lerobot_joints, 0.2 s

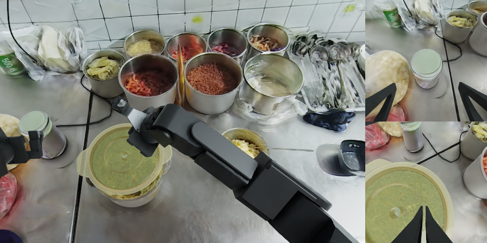R joints -43 2 50 -86 -38 5 72, 467 124 195, 31 55 -77, 87 -50 0, 4. L joints 11 -45 -7 96 44 10 -47, 497 414 185, 81 1 -59, 1 -100 -1, 99. Camera 106 28 790, 56 -4 -83, -7 -100 0
{"right_j1.pos": -43.0, "right_j2.pos": 2.2, "right_j3.pos": 50.3, "right_j4.pos": -85.8, "right_j5.pos": -37.8, "right_j6.pos": 5.2, "right_j7.pos": 71.6, "right_grip.pos": 4, "left_j1.pos": 11.2, "left_j2.pos": -44.9, "left_j3.pos": -6.6, "left_j4.pos": 96.4, "left_j5.pos": 43.8, "left_j6.pos": 9.7, "left_j7.pos": -47.4, "left_grip.pos": 99}

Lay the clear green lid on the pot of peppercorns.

{"right_j1.pos": -42.5, "right_j2.pos": 3.5, "right_j3.pos": 48.3, "right_j4.pos": -86.3, "right_j5.pos": -35.7, "right_j6.pos": 0.8, "right_j7.pos": 71.8, "right_grip.pos": 0, "left_j1.pos": 7.9, "left_j2.pos": -46.9, "left_j3.pos": -6.6, "left_j4.pos": 96.7, "left_j5.pos": 42.8, "left_j6.pos": 4.7, "left_j7.pos": -40.9, "left_grip.pos": 94}
